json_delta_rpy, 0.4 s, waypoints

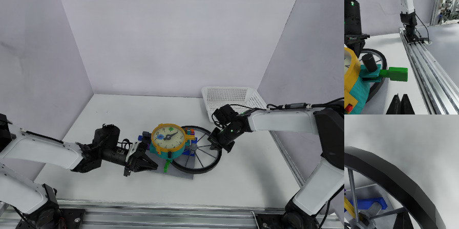R 293 -177 63, 21 29 -93, -51 -78 -36, 0. L 137 68 149, -14 -96 -26, -98 17 -7, 0. Camera -174 11 666, 75 0 -66, 2 -100 2

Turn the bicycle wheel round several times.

{"right": {"position": {"x": 53.0, "y": 25.9, "z": 2.5}, "rotation": {"roll": 0.6, "pitch": 0.6, "yaw": 2.1}}, "left": {"position": {"x": 0.0, "y": 0.0, "z": 0.2}}}
